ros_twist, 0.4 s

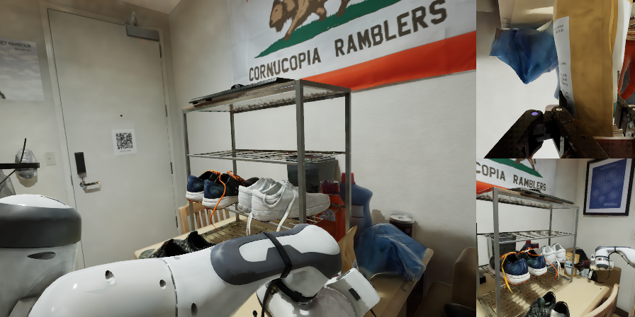R 700 -417 120, 95 23 -20, -24 97 0, 46. Camera 110 -657 514, 67 73 -12, 73 -68 -6

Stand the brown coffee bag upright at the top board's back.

twist: {linear: {x: 0.000, y: -0.018, z: 0.163}, angular: {x: -0.04, y: -0.01, z: 0.02}}
gripper: {position: 0.006}
